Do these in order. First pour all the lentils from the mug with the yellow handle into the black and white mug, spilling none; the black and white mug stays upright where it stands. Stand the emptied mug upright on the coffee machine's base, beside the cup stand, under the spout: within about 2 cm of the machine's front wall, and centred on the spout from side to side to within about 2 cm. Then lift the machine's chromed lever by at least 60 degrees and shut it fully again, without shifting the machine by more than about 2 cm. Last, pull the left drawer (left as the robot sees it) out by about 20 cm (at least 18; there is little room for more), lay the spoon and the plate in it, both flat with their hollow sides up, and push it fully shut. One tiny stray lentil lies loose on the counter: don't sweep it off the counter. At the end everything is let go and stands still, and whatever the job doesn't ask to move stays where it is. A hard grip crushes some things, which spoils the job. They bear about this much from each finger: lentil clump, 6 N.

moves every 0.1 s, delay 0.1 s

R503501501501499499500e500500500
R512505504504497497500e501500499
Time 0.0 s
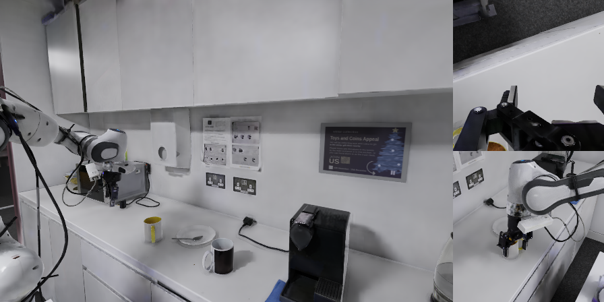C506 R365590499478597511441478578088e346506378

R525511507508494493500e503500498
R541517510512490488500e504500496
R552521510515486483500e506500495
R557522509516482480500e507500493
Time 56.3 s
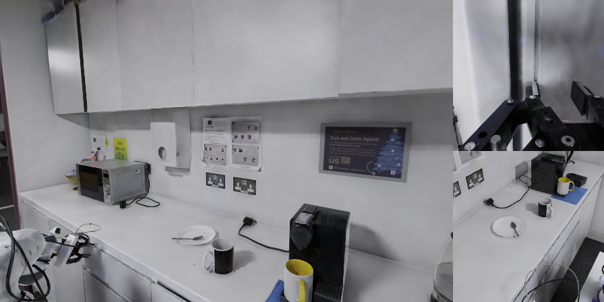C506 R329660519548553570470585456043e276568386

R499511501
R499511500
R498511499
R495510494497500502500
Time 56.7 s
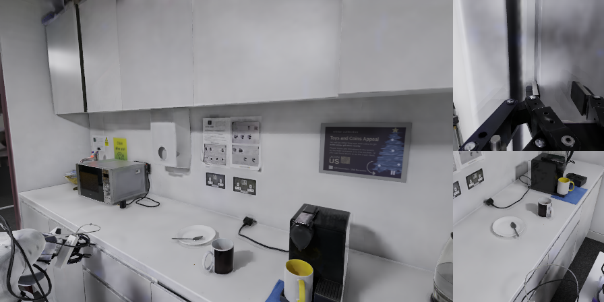C506 R329660520549552570471586457043e276570386

R491510488495500503500
R486509480492500505500
R481509473489500507500
R475508464484500510500
R471506457480499513500
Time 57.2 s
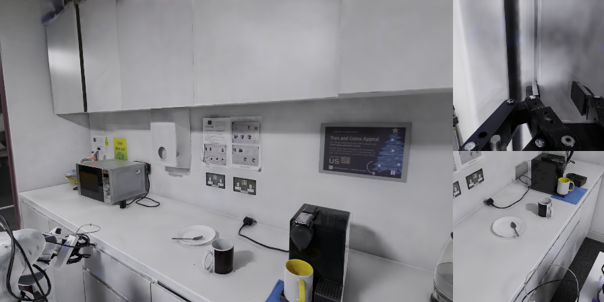C506 R329660519548553570469585457043e277567387

R465505448475499515500
R461503441472499517500
R466503449476499514500
R464503446479498513500
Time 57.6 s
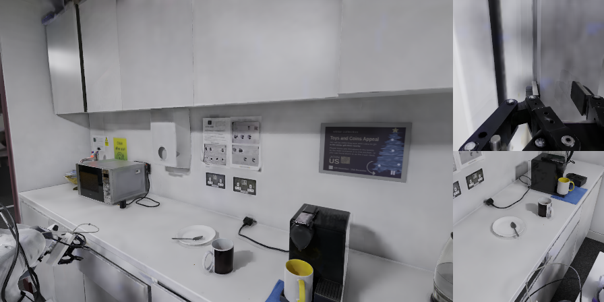C506 R322660510542569559459572445043e285548388

R464502444482498511500
R466502445485497508500
R464502441486497506500
R464501439487497505500
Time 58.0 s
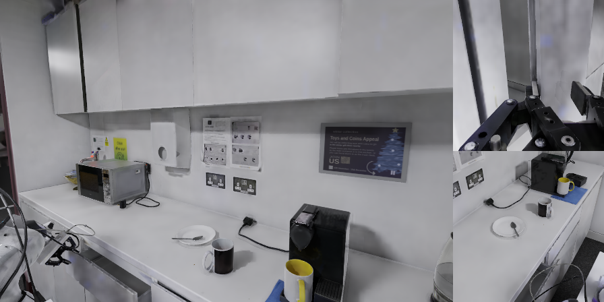C506 R316659502536578552453563438043e293534388

R466501441488497505500
R466501441489497506500
R467500441489498506500
R474500448490499505500
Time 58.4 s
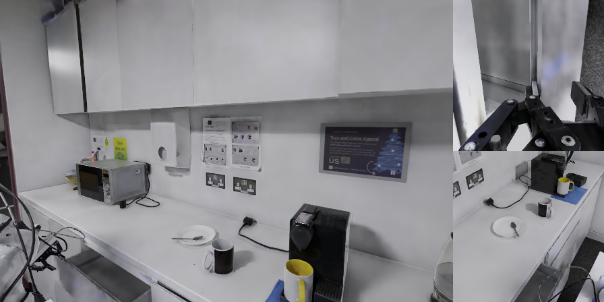C506 R306659490532582547453557433043e299528382

R477500452491500505500
R480501455491501504500
R484501458492501503500
R486501460493501503500
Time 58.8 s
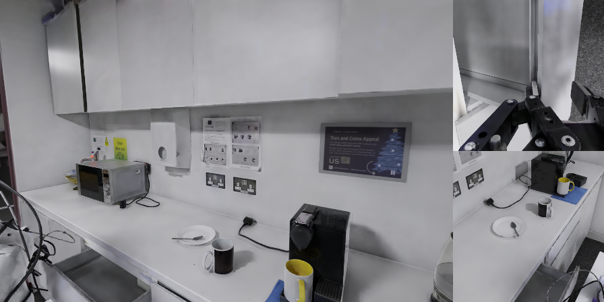C506 R299659481528585544451552430043e304524377

R492501467494501502500
R496501474494501502500
R502493482495501501500
R506486488495501501500
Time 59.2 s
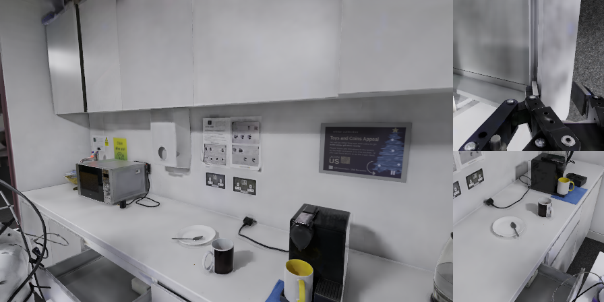C506 R295659476527587542451550429043e307522374

R511476493495501500495
R516470496494501500495
R522462502492500500490
R526457505490499501494
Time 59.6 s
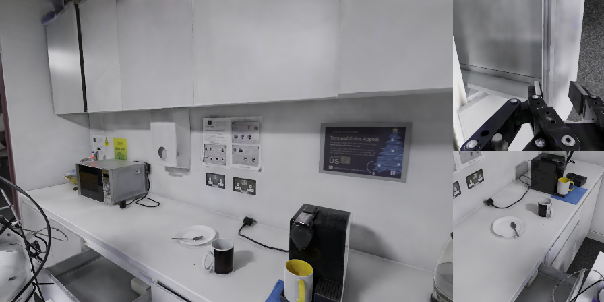C506 R294650478525587543448550430037e313518372

R529454508488499501489
R529454508486499502494
R525460506486499502492
R521465504487498501500
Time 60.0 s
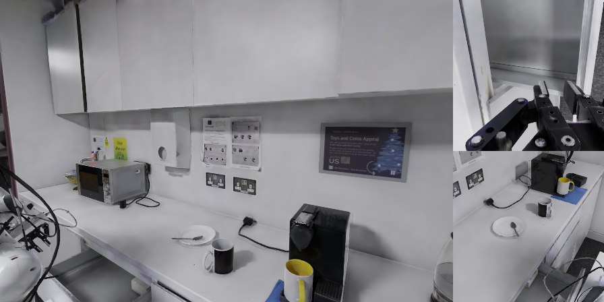C506 R301631486522589539446544428026e325513369

R516481497489498500500
R512495491491498499500
R510505487492499498500
R510510485493499498500
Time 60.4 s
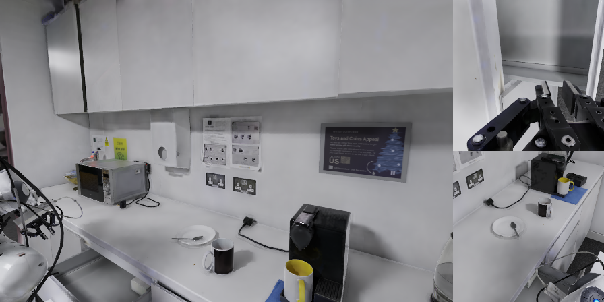C506 R302623489520591536446541426023e330511369

R511510486493499498500
R511510486493499498500
R510509489494500498500
R507508492496500499500
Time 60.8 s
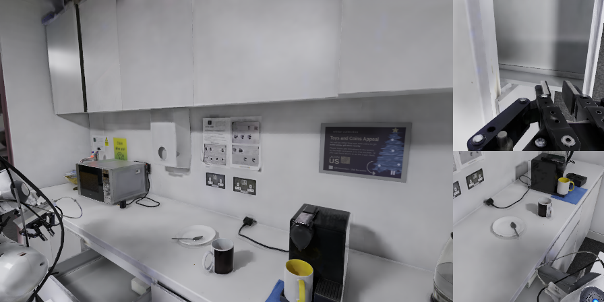C506 R303624486521592533447539425023e330511369

R504505496
R502503498
hold
hold
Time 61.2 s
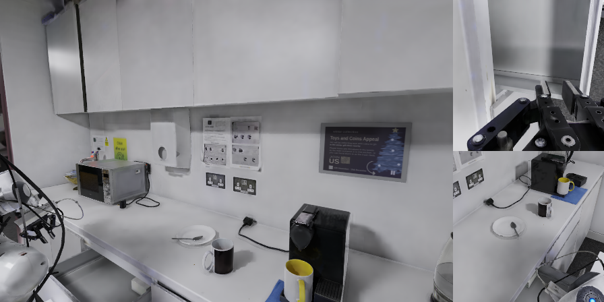C506 R305626485521593530447537423023e331510369

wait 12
R501497504501502501500e501500501
R506493511501507504500e504498507
R514486524500516509500e509494517
R525479538499526515500e516491529
R539475551498535519500e524489542
